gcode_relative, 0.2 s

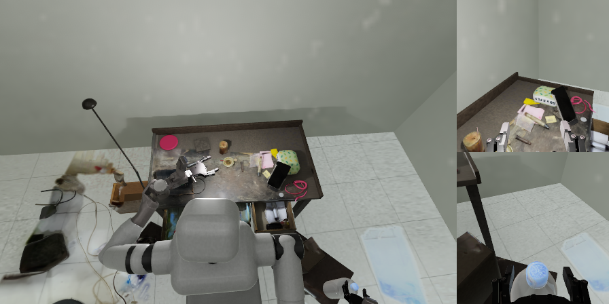R -134 -605 80, 77 -45 -46, -48 -88 5, 68. L 422 3 309, 44 -89 -9, -90 -44 0, 70. Camera -112 -44 1270, 53 -3 -85, -7 -100 -1

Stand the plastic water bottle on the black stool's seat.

T1 G91 G1 X-0.3 Y-0.6 Z-0.1 A0.0 B0.0 C0.0 S70.2
T2 G91 G1 X0.0 Y0.0 Z0.0 A0.0 B0.0 C0.0 S70.2
